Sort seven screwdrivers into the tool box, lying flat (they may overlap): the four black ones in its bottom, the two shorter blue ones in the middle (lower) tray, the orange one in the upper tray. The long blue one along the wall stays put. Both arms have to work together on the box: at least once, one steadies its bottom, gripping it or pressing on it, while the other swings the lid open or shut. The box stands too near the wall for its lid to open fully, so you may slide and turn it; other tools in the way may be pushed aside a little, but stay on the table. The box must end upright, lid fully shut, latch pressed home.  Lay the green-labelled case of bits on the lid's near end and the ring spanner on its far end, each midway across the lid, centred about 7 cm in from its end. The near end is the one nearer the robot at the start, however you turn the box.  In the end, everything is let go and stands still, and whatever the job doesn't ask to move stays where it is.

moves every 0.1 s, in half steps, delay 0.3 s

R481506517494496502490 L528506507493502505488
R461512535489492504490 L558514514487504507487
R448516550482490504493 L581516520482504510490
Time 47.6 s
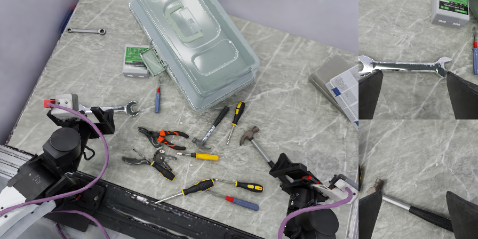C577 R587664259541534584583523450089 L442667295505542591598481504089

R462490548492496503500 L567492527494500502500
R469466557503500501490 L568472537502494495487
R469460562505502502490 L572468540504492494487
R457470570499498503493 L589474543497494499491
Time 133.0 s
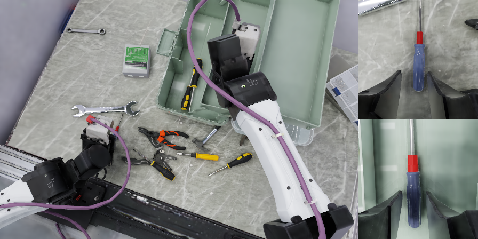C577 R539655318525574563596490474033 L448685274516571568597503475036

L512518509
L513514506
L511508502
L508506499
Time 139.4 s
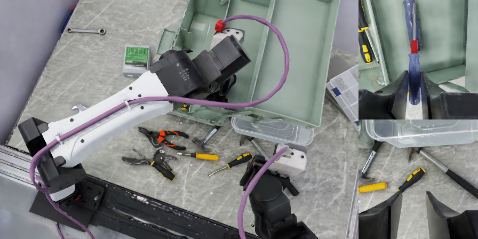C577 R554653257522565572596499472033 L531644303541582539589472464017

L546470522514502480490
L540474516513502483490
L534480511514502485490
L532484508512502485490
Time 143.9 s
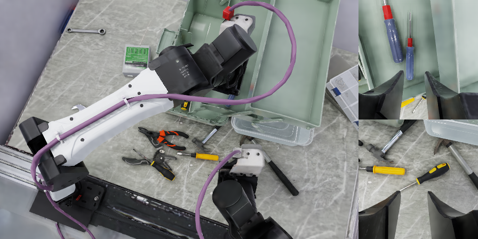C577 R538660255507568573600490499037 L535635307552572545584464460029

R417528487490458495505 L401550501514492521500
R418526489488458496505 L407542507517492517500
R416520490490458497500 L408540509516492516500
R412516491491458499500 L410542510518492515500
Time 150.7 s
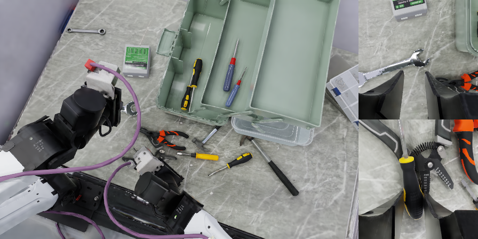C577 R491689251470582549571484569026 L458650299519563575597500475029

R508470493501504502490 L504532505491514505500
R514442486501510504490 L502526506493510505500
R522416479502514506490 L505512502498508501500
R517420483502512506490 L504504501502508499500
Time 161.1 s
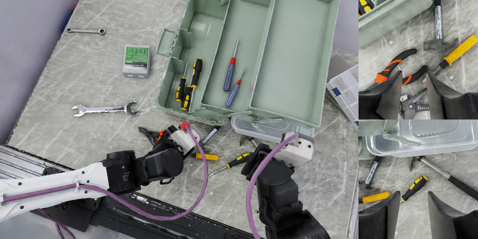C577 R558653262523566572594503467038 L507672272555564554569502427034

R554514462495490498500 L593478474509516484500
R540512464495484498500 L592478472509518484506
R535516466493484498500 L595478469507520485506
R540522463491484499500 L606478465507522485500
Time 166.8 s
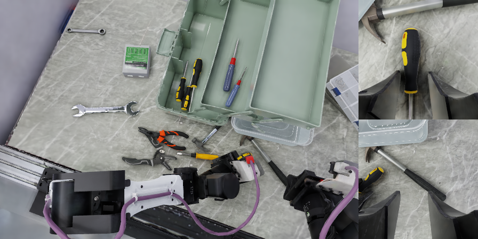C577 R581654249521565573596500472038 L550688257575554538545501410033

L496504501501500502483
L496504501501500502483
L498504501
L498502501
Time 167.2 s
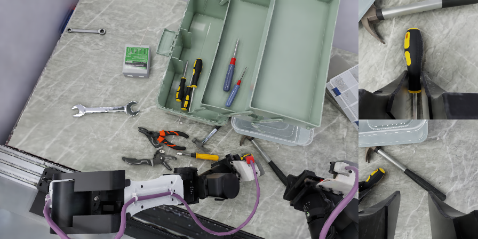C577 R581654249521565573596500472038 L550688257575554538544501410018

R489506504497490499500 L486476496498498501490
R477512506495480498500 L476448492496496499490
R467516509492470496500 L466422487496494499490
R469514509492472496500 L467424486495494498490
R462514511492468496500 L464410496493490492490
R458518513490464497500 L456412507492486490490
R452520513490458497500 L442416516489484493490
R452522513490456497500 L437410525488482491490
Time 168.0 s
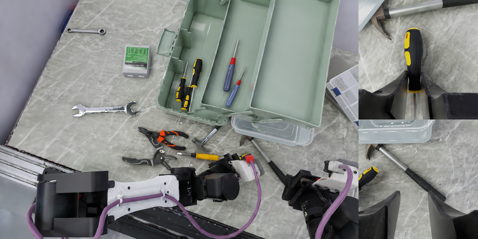C577 R579654250519566573598497478038 L547681257574556538545501411018

R449522512490456497500 L437404533488480489490
R447522512490454495500 L435410533488480489490
R457516509493464498500 L449440518489486493490
R458514508493464498500 L448446514488488496490
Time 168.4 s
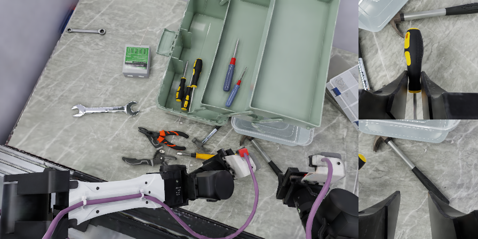C577 R575657251509569572600494493038 L541669260573555540550496413018

R458514508493464498500 L446448515488488496490
R451514511492458496500 L437436520485486495490
R457510509493464498500 L452440515489488493490
R457508511493464498500 L454432514488488491490
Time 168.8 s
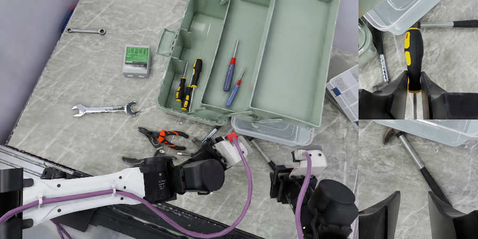C577 R571660252501573569599492507038 L535659265572554544556491418018

R455504512496462499500 L455432512488490491490
R450506514495458498500 L449422518486488490490
R459498515498466501500 L463422515489490487490
R457494517498464501500 L465414521490488484490
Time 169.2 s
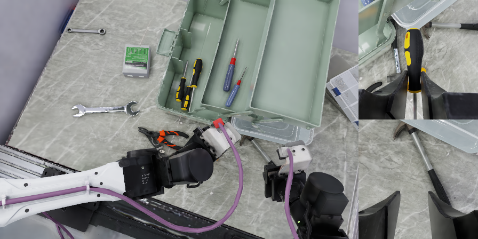C577 R566664253493576564597491521038 L527652269569556546561488422018

R455492518498464501500 L462418524488488485490
R448494521497458499500 L452420532486486486490
R456488520500464500500 L461432522489488487490
R457486522501464502500 L465440534488488485490
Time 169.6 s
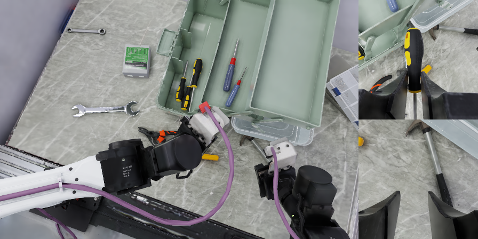C577 R562667253486579559594491534038 L521644273567556548566484426018

R455486522501462502500 L470454542486488484490
R447490523498458501500 L466462561484484484490
R442494523496454501500 L471474574484482484490
R443494520496454501500 L486486569485486482490
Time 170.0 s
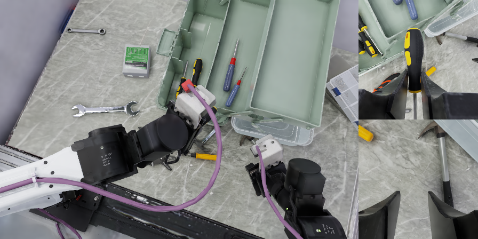C577 R559670254480582554588490547038 L515637280565557550571478433018

R445492519496454501500 L499500568485490482490
R454488514499464503500 L509504543490494484490
R453490512497464503500 L517508547492496484490
R453494510494462502500 L522504550495494480490
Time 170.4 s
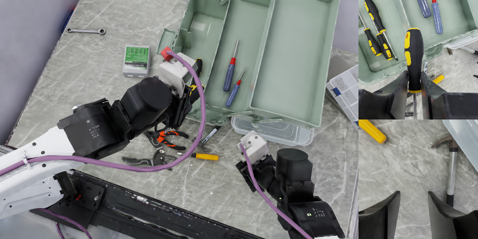C577 R553672256474585546579491561038 L508637294561559554577472443018

R446498510492458501500 L523510566495492479490
R453496506492464503500 L518506557496492482490
R454498501491464503500 L520506557496492482490
R453496500490464501500 L524502557497494480490
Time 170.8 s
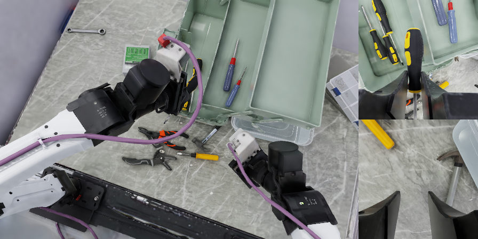C577 R549673258469586541569490572038 L507642302559561553580468449018

R446500502488458502500 L526504574498492477490
R454498497488466502500 L523494560499492479490
R456500494488464502500 L529504553499492479490
R453502493486462503500 L538508546501494478490
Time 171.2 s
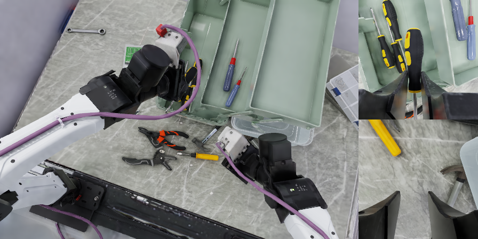C577 R545675260466587535559491580038 L506650311556563553582464456018

R447502495486458503500 L542514553503494478490
R447504493484458502500 L546532539502494482490
R450504490485460501500 L551538518505496483490
R454500491486464503500 L558532501507500483490
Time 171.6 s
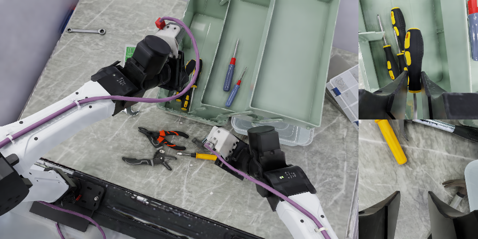C577 R541677261464589527547493588038 L507657319555564554583460462018

R460498489487470505500 L558538490509500484490
R467496486487476505500 L555548483506500487490
R471492485487478505500 L549548483507498489490
R471492483489482506500 L540538488505496490490
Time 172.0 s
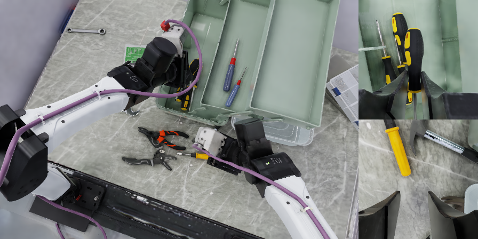C577 R537679263463591518533495594038 L511666323556563554583457464018

R473490484489484506500 L533522492507496489490
R474490481489488506500 L530512496507496489490
R477490483489490506500 L528508494507496489490
R477490483490490508500 L525510493506498492490
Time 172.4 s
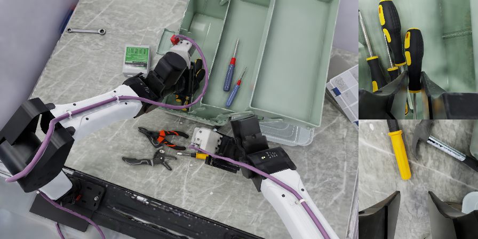C577 R536680263462591515528496596038 L517676320557563553582457463018

R478490485490490508500 L522510490504498492490
R478490485490490508500 L520510491504498494490
R480492486491492505500 L519510489504498492490
R488496485492494503500 L519510489504498494490
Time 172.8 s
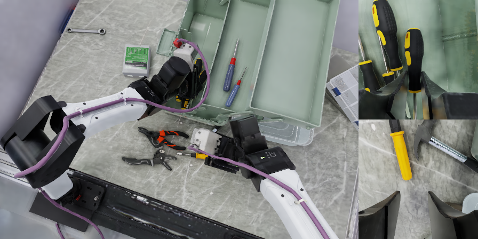C577 R535680263462592514526496596038 L519679320557561554582456463018

R495500487494498502500 L515506488502498495490
R502502493 L514500491502498495490
L510494492502498493490
L510492492502498493490
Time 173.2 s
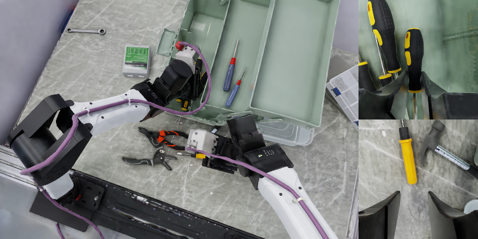C577 R532679262459591510523500597038 L521681320557561555582456463018

L510494492502498493490
L510494492502498493490
L508494493502498495490
L507492495
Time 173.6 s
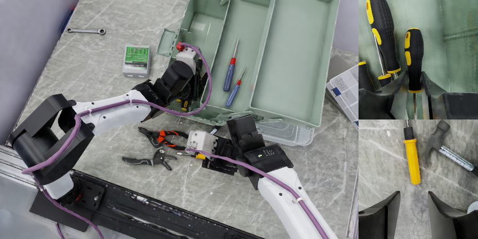C577 R532679261459591508522501597038 L521682320557561555582456463018

L504492499
L501492502
L499494503
L498496501
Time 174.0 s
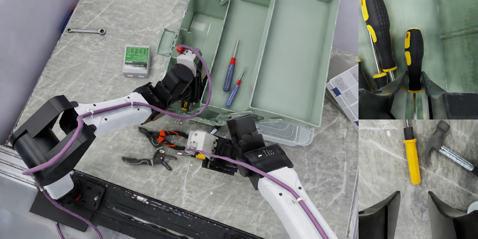C577 R532679261459591508522501597038 L522682319558560555581455463018

L500496500
L500496500
L500494500
L500496500
L500496500
L500496500
L500496500
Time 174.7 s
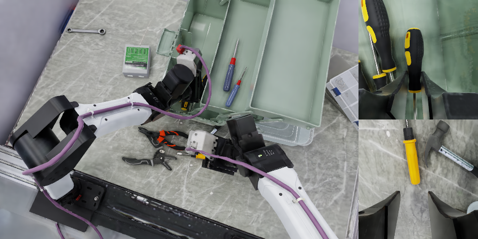C577 R532679261459591509522501597038 L522682319558559556581455464018

L500496500
L500496500
L500496500
L500496500
L500496500
L500496500
R501522497499504498500 L500496500500500500515
R501538497499508498500 L500496500500500500515
R501548496497510499500 L500498500500500500514
R500546500498510501500
R498532505500510500500
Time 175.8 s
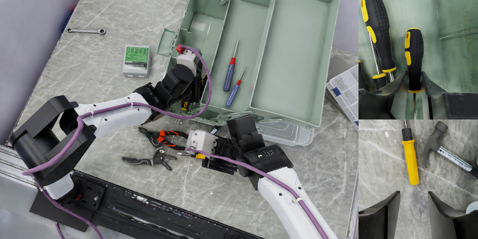C577 R532680261459591509523500597038 L522681319558559556581454464024

R493524509503508501500 L500504500
R491520510503506501500 L500504500
R489520506 L500504500
R489522504 L500504500
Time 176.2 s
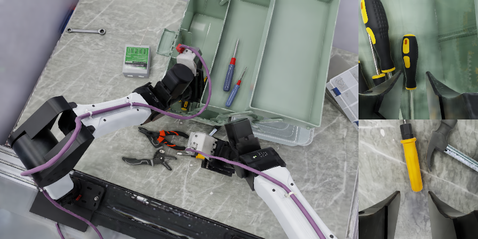C577 R533686260460591509526502596038 L522681319558559556581454463032

R487520500 L500504500
R487520500 L500504500
R489514500
R493510498
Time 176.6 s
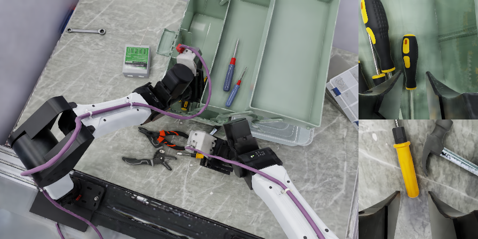C577 R532689261460591511528501596038 L522681319558559556581454463032

R493504498
R494504496
R494504496
R494504496
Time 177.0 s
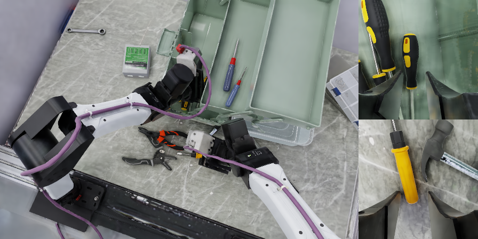C577 R532690262459591511528501596038 L522681319558559556581454464032

R496504495
R499502496
R499502498
hold
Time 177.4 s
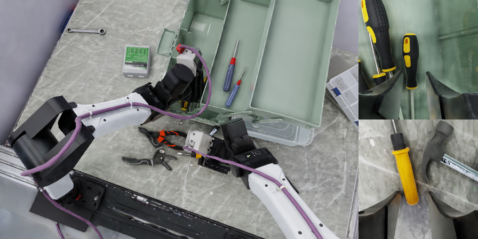C577 R531691262459591511528501596038 L522681319558559556581454464032

hold
hold
hold
L500504500
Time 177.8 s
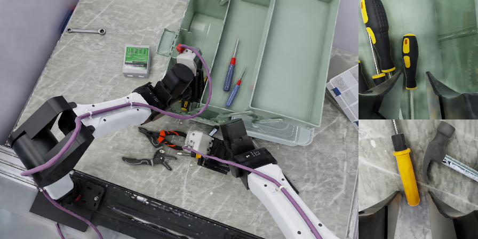C577 R531691261459591511529501596038 L522681319558559556581454463032

R499502498500498500462 L487478505
R499502498500498500462 L474452511
R501502497499498498475 L463426515
R501500497500498500480 L467420516
R501500497500500500480 L465400521505504496500
R501502497499500498480 L466400516505506496500
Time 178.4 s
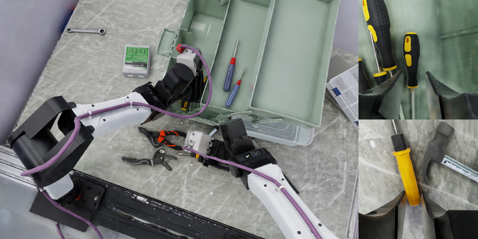C577 R531691262459591512529501596021 L521681319557561555582455465032

L460404512502506499500
L464426506503506501500
R519458493500504500490 L453420506499508496500
R534416488500508500490 L440416504495508493500
